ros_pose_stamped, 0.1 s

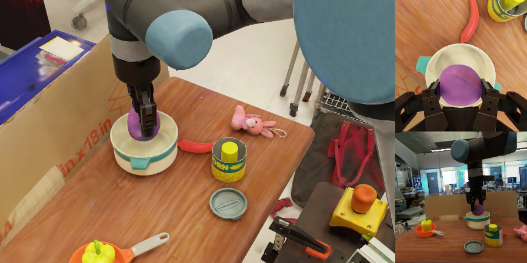R 642 -115 96, 0 0 -100, -78 63 0, 54. Camera 205 379 730, 38 -59 -72, -84 -54 0
pose: {position: {x: 0.6424, y: -0.1154, z: 0.0963}, orientation: {x: -0.431, y: 0.902, z: 0.001, w: 0.001}}
gripper: {position: 0.0536}

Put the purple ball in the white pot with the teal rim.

pose: {position: {x: 0.6427, y: -0.1154, z: 0.0705}, orientation: {x: -0.430, y: 0.903, z: 0.001, w: 0.000}}
gripper: {position: 0.0135}
